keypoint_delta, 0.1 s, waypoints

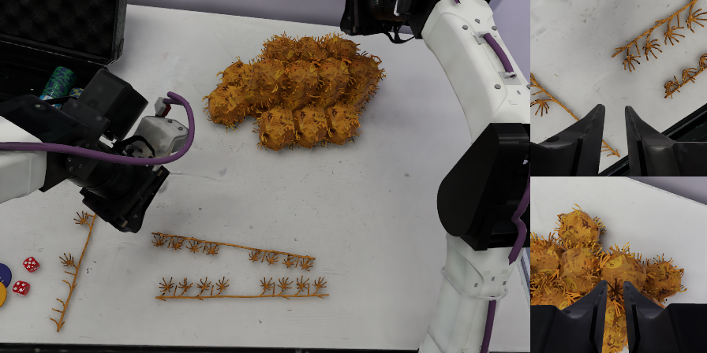R 216 527 600, -25 64 73, 95 0 33, 16. L -113 626 259, 33 93 16, 77 -16 -62, 22. Camera 717, 11 87 48, 99 -13 0

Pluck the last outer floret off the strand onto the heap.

R500501500514498506485498496 L554509503553466478576469508
